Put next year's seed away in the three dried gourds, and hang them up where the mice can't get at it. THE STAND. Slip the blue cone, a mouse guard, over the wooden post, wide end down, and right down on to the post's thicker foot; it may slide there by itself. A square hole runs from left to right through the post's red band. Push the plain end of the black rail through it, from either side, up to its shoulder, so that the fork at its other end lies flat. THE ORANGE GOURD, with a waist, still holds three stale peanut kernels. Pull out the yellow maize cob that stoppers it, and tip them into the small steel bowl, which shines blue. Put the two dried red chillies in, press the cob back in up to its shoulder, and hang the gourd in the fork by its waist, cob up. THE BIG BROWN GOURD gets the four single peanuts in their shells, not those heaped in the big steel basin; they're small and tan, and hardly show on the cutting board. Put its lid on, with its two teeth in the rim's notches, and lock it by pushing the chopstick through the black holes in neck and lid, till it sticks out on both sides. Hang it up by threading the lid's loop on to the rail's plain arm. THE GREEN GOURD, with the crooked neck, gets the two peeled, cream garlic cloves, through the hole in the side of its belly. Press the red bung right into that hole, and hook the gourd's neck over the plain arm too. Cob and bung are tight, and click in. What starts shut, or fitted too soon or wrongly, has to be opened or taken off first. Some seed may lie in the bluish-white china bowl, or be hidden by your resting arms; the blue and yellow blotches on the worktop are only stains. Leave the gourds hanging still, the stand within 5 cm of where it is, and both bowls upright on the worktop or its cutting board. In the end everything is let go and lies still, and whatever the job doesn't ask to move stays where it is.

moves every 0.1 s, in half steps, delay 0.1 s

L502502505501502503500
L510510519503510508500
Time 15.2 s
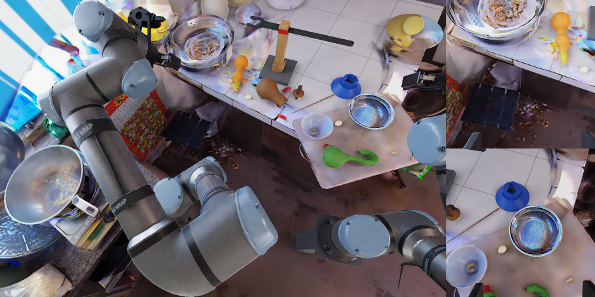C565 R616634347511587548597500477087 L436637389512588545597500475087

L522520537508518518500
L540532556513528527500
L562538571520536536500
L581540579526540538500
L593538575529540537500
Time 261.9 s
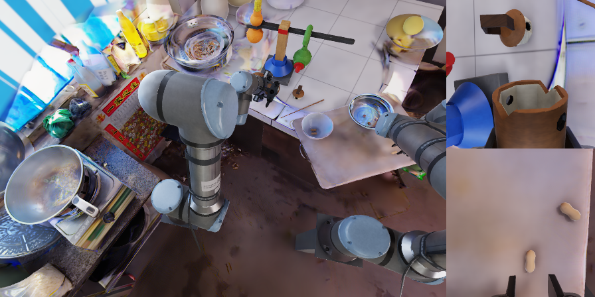C565 R651729343500600500527500404032 L528719425542577548460563434058

L469476503470494467490
L470472499464494460490
L471468497459492456490
L478466491456492453490
L484464487455492450490
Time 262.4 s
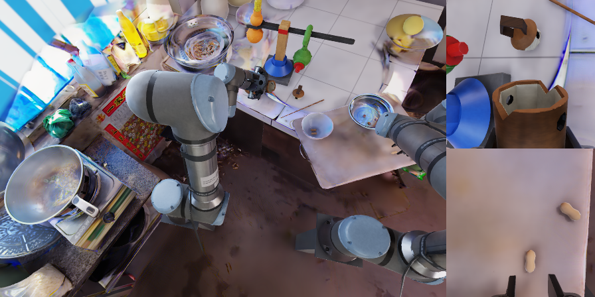C565 R651729343500600500527500404032 L524716426555575537473557423058

L489464483453492450490
L495462481453492450490
L496466481459492456490
L499470485465494463490
L499478491476496474490
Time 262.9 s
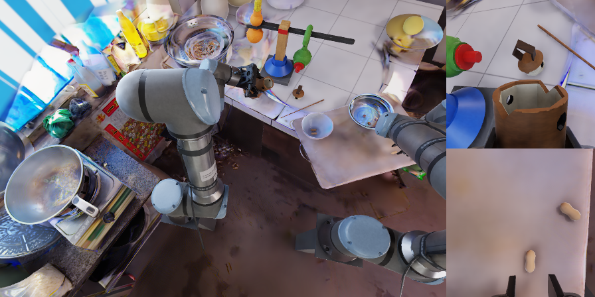C565 R651729343500600500527500404032 L522711423572566522490542410058

L500484494485498483490
L500490496493498491490
L501496498
hold
hold
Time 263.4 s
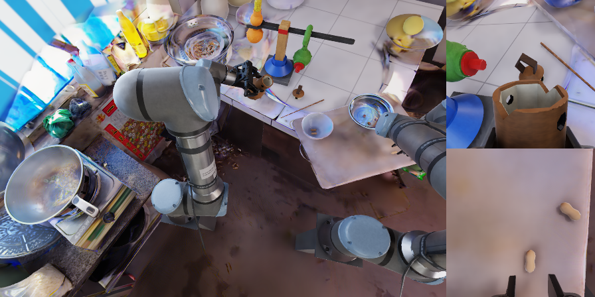C565 R651729343500600500527500404032 L522709422577561518494536407058

hold
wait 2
R506510502
R512520502
R518530505
R516538504
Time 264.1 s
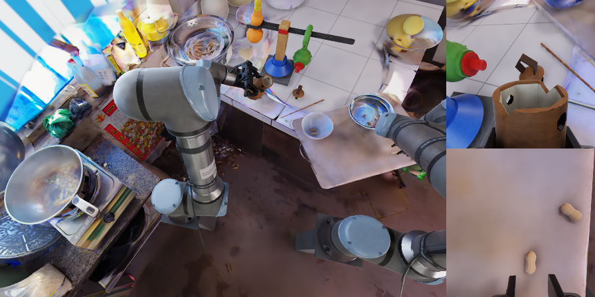C565 R651730343500600500527500404032 L522709422578560519495535407058

R514542503
R509542504
R506538500
R504532500
R503522499
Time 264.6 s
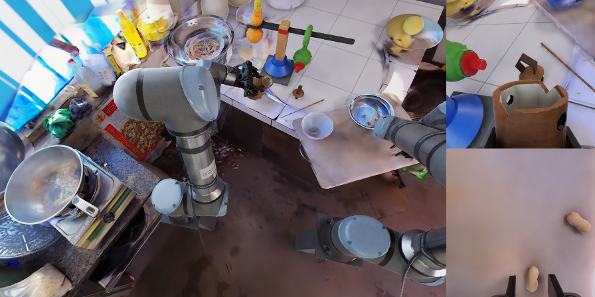C565 R653736344500600500527500404032 L522709422577560519495535407058

R503514499
R502508501
R502506501
hold
hold
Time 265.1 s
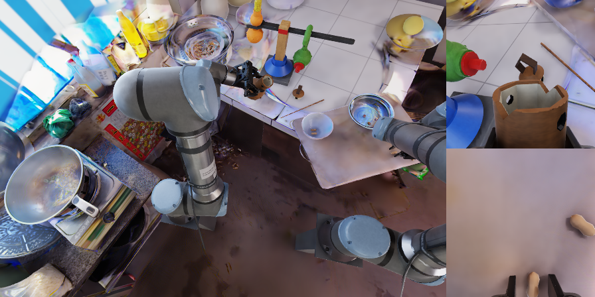C565 R653738344500600500527500404032 L522709422577560519495535407058

R500500500500502500468
R500498500500502500468
R500498500500502500468
hold
R487454506502496501482
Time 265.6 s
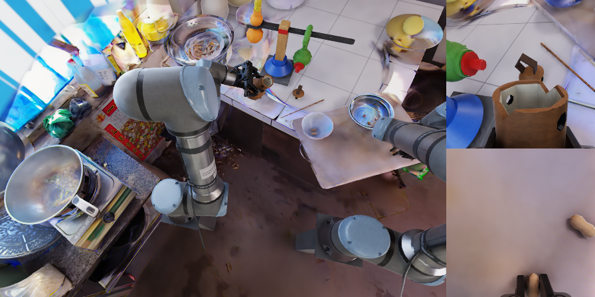C565 R653738344500600500526500403011 L522709422577560519495535407058

R476408512504490501490
R456384526506482502490
R438376538507476503490
R438396538507476503490
R444416534507478503490
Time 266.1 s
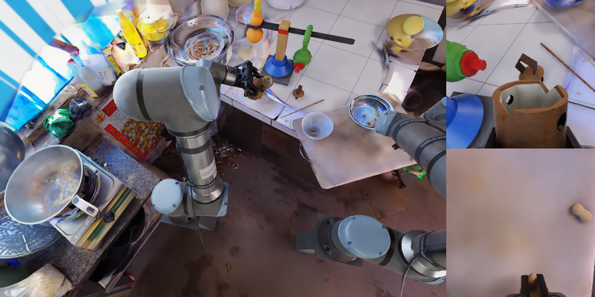C565 R649727346499600502531502405011 L522709422578560519495535407058

R459444523506484502490
R475466516504490501490
R486480509502494501490
R493490506
R496494505
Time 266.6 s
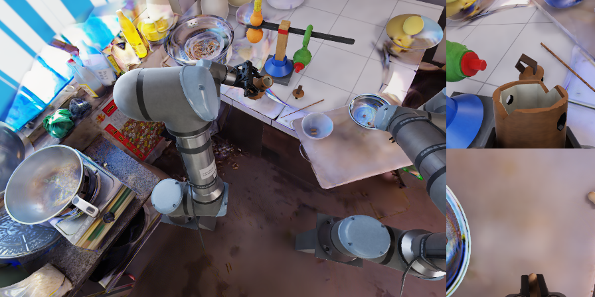C565 R643718349498600504538505408011 L522709422578560519495535407058

R497496503
hold
hold
hold
hold
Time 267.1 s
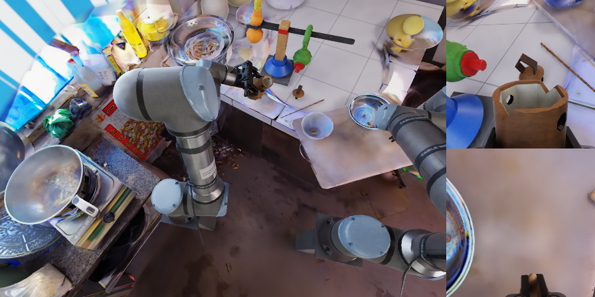C565 R643718350498600504539505408011 L522709422578560519495535407058

R491498518502494501490
R461488568507476503490
R408472638515448506490
R338454714524418509490
R352460687521428508490
R286446726526406510490
R330460668521428508490
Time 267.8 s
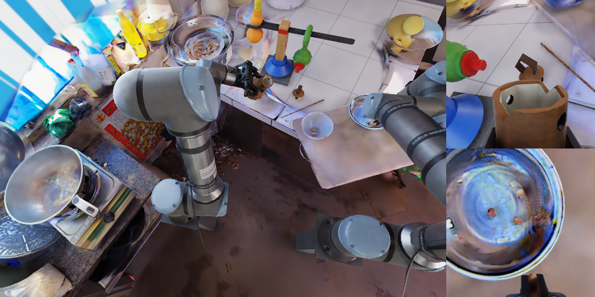C565 R628713370493599511562513423011 L522709422578560519495535407058

R255446699526406510490
R305458649521426508490
R221444673527404513490
R279458627522426511490
R202446638529406513490
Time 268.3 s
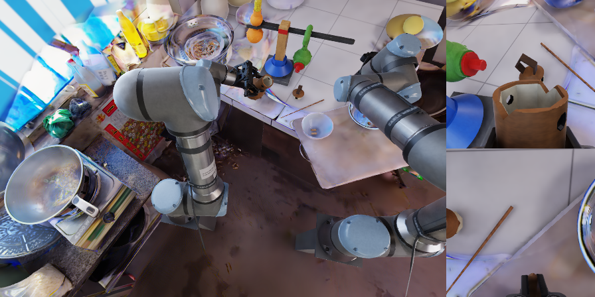C565 R596706398481597517588525459011 L522709422578560519495535407058

R267458598522428511490
R205450596527412513490
R273462564520434510490
R233456557524426511490
R301468537518444509490
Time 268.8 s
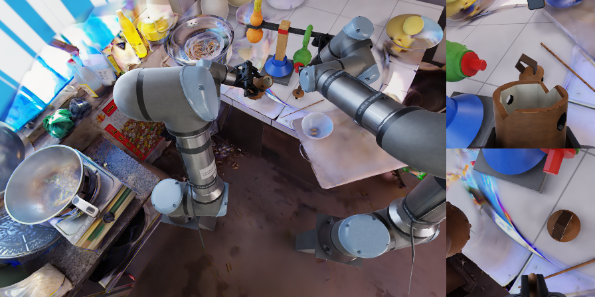C565 R557698414467593519594533502011 L522709422578560519495535407058

R290468528518442509490
R324474517516452508490
R372482510510466506490
R416490506507478503490
R454496502504488501490
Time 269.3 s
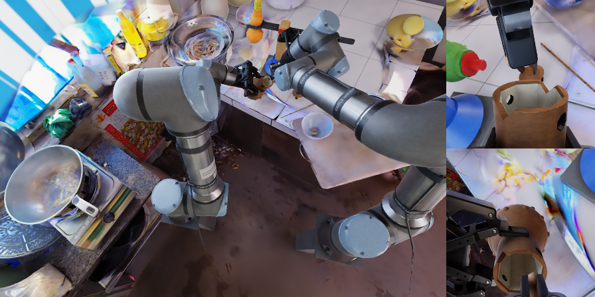C565 R528693418458589517588536530011 L522709422578560519495535407058

R478500502502494501490
R491502501
R496502500
hold
hold
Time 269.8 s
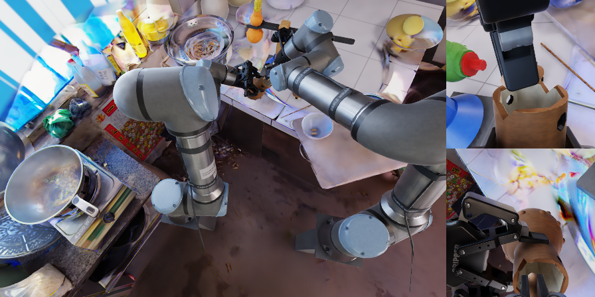C565 R524693418457589516587536534011 L522709422578560519495535407058

hold
hold
R502500501500500500514
R502500501500500500512
R502500501500500500512
R502500501500500500512
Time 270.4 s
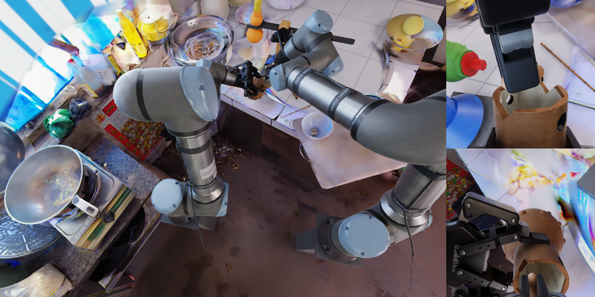C565 R524693418457589516587536535019 L522709422578560519495535407058

R502458501500500500513
R502416501500500500510
R501418498500500500510
R501430498500500500510
R501456498
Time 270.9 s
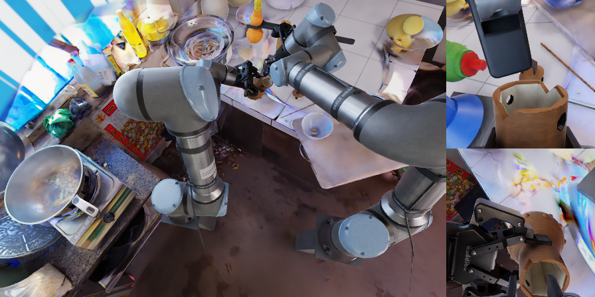C565 R524686418457589516587536534032 L522709422578560519495535407058

R501476498
R500486500
R500492500
R500494500
hold
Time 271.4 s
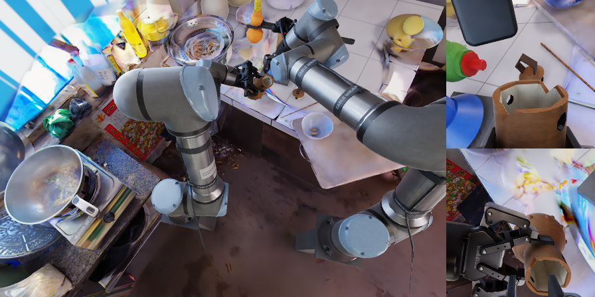C565 R524683418457589516587536534032 L522709422578560519495535407058

hold
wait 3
R519508501501504498500
R575524506500510496500
R660548508498520489500
R758576499496530481500
